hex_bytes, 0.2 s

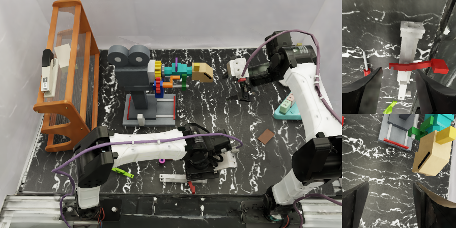R 152 652 493, -84 53 11, -13 -40 91, 66. L 46 847 292, 19 98 7, 8 5 -100, 47. Camera 921, -3 85 52, 100 4 0

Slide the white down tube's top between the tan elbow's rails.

8008008008008008003C77FB8368357B67C183F73F
